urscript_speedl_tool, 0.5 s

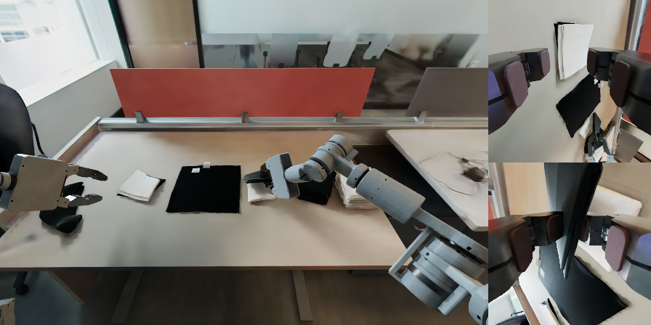R 91 697 785, -22 69 69, 20 73 -66, 17. L -555 617 650, 25 71 66, 24 -71 67, 66. Base. Camera 766, 0 61 79, 100 0 0

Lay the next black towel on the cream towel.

speedl(in_tool([-0.011, 0.042, 0.003, -0.05, 0.00, 0.00]), a=5) # right
rq_move(158) # right
speedl(in_tool([0.000, 0.000, 0.000, 0.00, 0.00, 0.00]), a=5) # left
rq_move(91) # left
set_base([0.000, 0.000, 0.000])
